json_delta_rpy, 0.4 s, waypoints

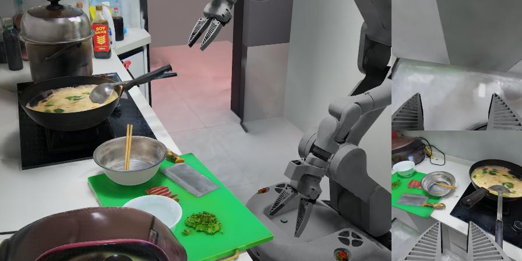R 488 -229 306, 71 23 -67, 31 -95 0, 45. L 430 232 -168, 49 0 -87, -2 -100 -2, 119. Base. Camera 1294 1188 785, -44 -78 -44, -87 49 0

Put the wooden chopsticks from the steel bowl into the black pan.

{"right": {"position": {"x": 0.2, "y": -0.2, "z": 0.0}, "rotation": {"roll": 0.0, "pitch": 0.1, "yaw": 0.0}, "grip": 0.37}, "base": {"forward": 19.0, "left": 2.4, "turn_left": 0.8}}
